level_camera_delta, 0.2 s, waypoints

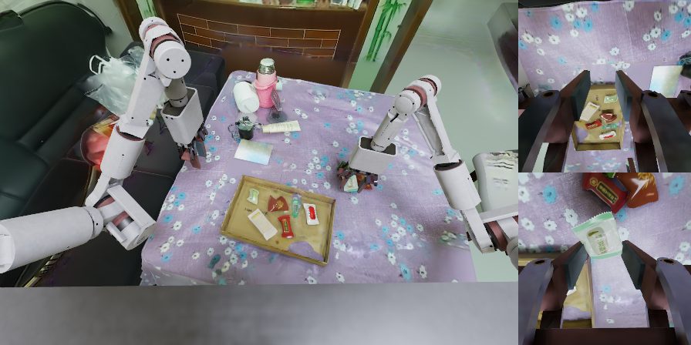R 284 634 366, 0 100 0, 96 0 -29, 42. L -149 518 379, 1 100 1, 29 -1 96, 30. Base. Head 0 57. Camera 716, 1 84 54, 100 -1 0

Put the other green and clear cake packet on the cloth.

R506482472500488500497 L500500500500500500501 E500500
